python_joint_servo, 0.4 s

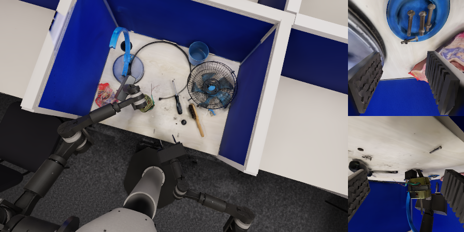R joints 116 -75 4 103 -18 -58 63, 397 -32 76, 64 49 -59, -60 80 2, 70. L joints 33 94 -21 -46 -26 100 54, 609 316 55, 9 49 -86, -98 18 0, 41. Camera 435 -57 1228, 9 2 -100, 28 -96 0
right.servo_j([2.032, -1.313, 0.073, 1.803, -0.318, -1.015, 1.105])
right.gripper.move(0.070)
left.servo_j([0.578, 1.643, -0.368, -0.800, -0.461, 1.746, 0.950])
left.gripper.move(0.041)

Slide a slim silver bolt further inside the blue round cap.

right.servo_j([1.789, -1.004, 0.257, 1.870, -0.697, -0.570, 1.228])
left.gripper.move(0.042)
